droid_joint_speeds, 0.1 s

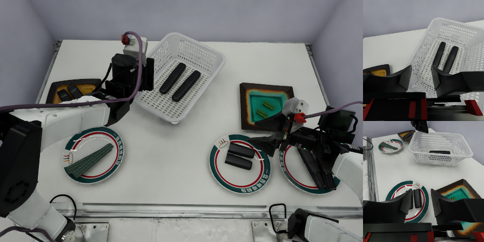R joints -15 69 28 -5 -71 -45, 268 -220 137, 46 85 -24, 88 -47 0, 54. L joints -25 104 60 22 -17 -3, 482 130 145, 93 -11 -36, -14 -99 -6, 57. Camera 1 5 707, 47 -1 -88, -2 -100 1

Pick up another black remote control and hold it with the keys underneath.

[0.36, 0.39, 0.39, -0.23, -0.06, -0.22, 0.37, -0.09, 0.32, 0.26, 0.02, 0.34, 0.07, 0.33]
